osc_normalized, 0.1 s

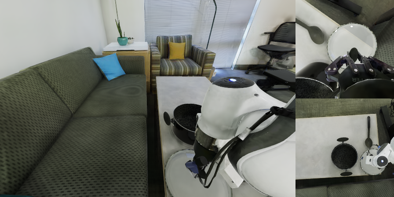R 447 268 72, -4 0 -100, -34 94 1, 36. Camera 268 481 521, 83 -15 -54, -18 -98 -1

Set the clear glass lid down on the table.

[0.002, 0.000, -0.004, 0.000, -0.005, 0.002, 1.00]
